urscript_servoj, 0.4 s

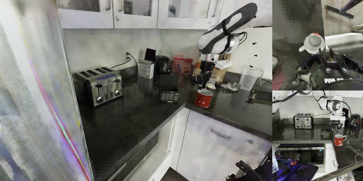R joints -48 37 25 -94 -18 127 -33, 609 -308 135, -1 1 -100, -27 96 1, 36. Camera 82 364 478, 82 -35 -45, -39 -92 1
servoj([-0.8297, 0.6527, 0.4305, -1.6366, -0.3188, 2.2100, -0.5817])
rq_move(149)

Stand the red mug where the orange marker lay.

servoj([-0.8439, 0.6670, 0.4088, -1.7132, -0.3347, 2.3110, -0.5820])
